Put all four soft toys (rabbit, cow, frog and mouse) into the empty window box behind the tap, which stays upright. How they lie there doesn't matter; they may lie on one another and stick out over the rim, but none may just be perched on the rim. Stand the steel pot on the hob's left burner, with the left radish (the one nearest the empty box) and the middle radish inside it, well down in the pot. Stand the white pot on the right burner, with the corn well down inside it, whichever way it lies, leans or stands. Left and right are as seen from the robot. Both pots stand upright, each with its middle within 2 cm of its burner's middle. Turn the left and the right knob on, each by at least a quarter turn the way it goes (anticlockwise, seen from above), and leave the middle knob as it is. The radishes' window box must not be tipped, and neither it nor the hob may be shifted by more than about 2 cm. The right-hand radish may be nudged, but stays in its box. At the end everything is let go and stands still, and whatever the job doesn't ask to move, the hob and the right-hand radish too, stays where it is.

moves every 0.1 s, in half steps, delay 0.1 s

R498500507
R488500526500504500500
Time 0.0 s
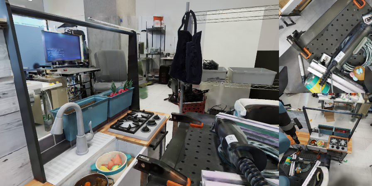C514 R529471336499600500594501535085

R475502556500510500500
R461506588500516500500
R452514618500518500500
R446524646500522498500
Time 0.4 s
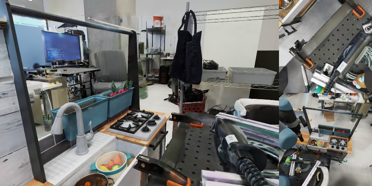C514 R522472350498600501596501528085

R445540671500526498500
R446558691500530498500
R450580709498532500500
R459602721498534500500
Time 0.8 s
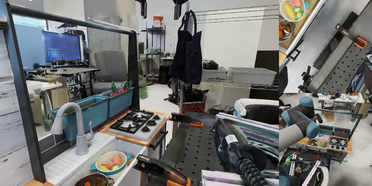C514 R513479379499600501599501513085

R473624726498534500500
R487646724500534498500
R502666716500534498500
R515682703500534498500
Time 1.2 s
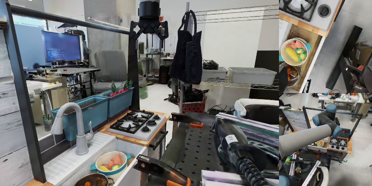C514 R508505425499600501599501489085

R529690685500532500500
R540694663498530500500
R546690639498528499500
R548682616498526499500
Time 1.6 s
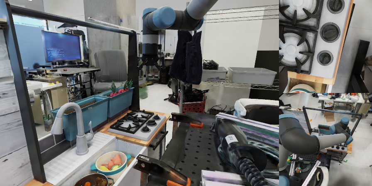C514 R514540456499600500596501470085

R548662589500522498500
R544636567500518500500
R534604545498514500500
R523566525498510500500
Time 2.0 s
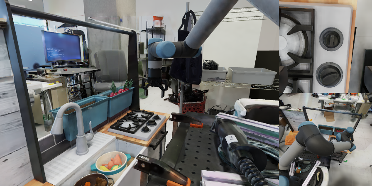C514 R521563469500600501592500460085

R513532509
R504512501
R502506500
R501506498
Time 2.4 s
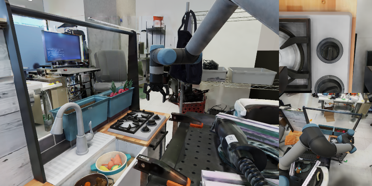C514 R523568472500600500590500457085

R501506498
R501506498
R501504498
R501502498
hold
R501512498500500500460
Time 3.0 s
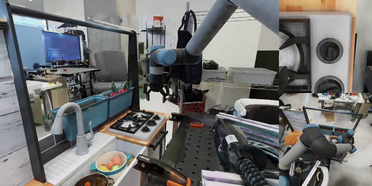C514 R523569472500600500590500457085

R503520495500500500460
R503528495500500500460
R503528495500500500460
R503530497500500500468
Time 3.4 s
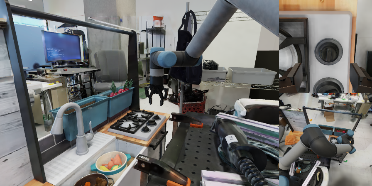C514 R523572471500600500590500457049

R503530497500500500477
R503530497500500500489
R503530495
R503530495
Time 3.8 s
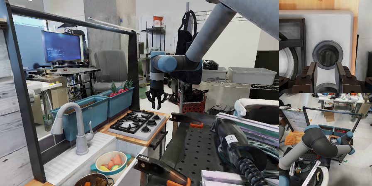C514 R524577471500600500590500457022

R503530495
R501520498
R501520498
R500520500
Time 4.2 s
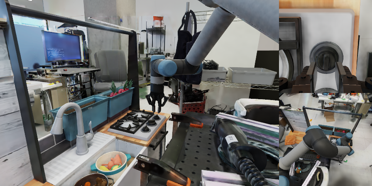C514 R524581470500600500590500457022

R500520500
R500516500
R500516500
R500518500
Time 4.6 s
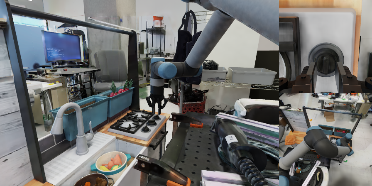C514 R524584470500600500590500457022

R500512502
R500504502
R499498502500500500478
R499498502500500500478
